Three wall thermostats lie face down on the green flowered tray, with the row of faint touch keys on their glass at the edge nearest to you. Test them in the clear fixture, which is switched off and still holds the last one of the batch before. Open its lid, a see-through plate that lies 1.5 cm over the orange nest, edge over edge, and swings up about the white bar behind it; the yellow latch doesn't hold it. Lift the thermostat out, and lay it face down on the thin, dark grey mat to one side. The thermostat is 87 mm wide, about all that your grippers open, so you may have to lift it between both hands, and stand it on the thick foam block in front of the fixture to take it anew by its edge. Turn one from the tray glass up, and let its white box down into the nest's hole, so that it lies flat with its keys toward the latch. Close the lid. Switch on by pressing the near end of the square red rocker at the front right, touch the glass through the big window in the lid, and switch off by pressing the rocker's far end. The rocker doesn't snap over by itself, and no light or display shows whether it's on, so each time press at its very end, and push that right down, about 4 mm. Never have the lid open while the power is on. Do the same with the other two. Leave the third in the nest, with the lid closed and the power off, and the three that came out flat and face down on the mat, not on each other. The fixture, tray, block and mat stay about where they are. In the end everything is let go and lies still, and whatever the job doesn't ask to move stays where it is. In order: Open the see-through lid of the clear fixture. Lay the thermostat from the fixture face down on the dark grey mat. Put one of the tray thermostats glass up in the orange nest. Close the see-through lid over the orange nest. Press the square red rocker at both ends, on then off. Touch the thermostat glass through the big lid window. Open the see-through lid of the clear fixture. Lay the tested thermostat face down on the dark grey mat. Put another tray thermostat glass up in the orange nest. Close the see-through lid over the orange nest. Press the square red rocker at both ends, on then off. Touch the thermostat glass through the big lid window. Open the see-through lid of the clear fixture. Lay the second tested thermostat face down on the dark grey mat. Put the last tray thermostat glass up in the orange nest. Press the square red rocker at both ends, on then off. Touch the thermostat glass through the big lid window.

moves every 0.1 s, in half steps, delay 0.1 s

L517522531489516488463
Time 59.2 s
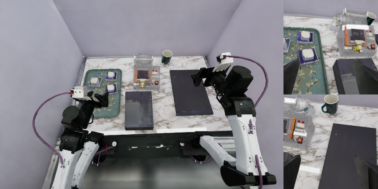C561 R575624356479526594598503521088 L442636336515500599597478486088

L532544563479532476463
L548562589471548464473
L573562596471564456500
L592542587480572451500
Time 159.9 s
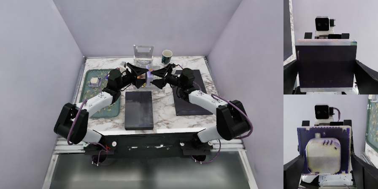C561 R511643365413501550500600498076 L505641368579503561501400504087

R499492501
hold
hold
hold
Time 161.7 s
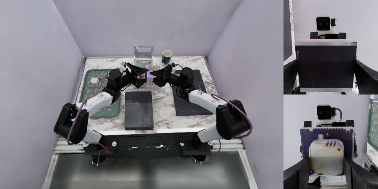C561 R510642366413501549499600498051 L505641368579503562501400504088

hold
R513498499 L484500501
R524498500 L472500499
R541500498 L449500497
R559502503500502497490 L432502496
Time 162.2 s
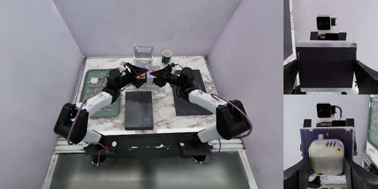C561 R511642365412501547500600498051 L502641369579503561501400504088

R582522510503506476490 L406516504499500517500
R594540509504506456490 L398536509497506535500
R603556507505504437490 L389562517493510555500
R604562508505500425490 L387572524489512566500
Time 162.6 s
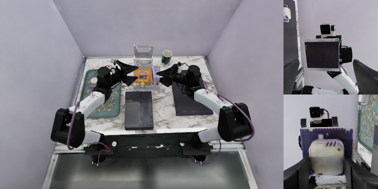C561 R524646369415513551514599498051 L485641374575508566511401501088

R606574507504500418490 L389578520489516572500
R608590500500498414490 L387596515483518574500
R612604496496500412490 L384616515478518574500
R618610499495502411490 L380624511473516575500
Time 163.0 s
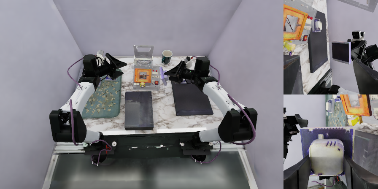C561 R539651372425539554549587505051 L465644382567530567544410497088

R622614504493502409490 L379618506475516574488
R624612504495504408490 L378608505478516574488
R627604507495504408490 L375604508479512573491
R631596508498504408490 L371602509479510573500
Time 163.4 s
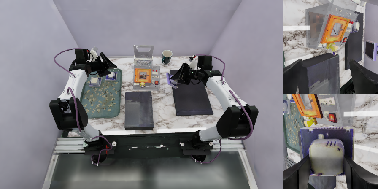C561 R554665374448566554580560505051 L446654389554554564572430498076

R634590514501506408490 L366600510479510573500
R636586517502506409490 L363594513481508574500
R625586516501508418490 L363590516482508573500
R613590512500508428490 L363586516482506573500
